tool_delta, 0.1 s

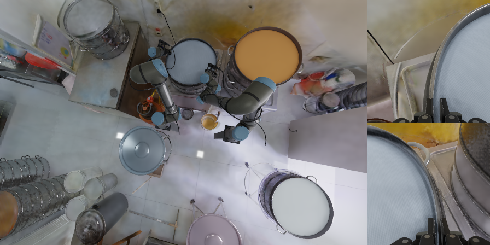R 183 1116 665, 36 71 61, 86 0 -51, 9. L -255 1114 926, 36 71 61, 86 0 -51, 11. Camera 1308, -9 99 14, 100 10 0

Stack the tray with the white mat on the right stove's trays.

R499498499500500500491 L500500500500500500489
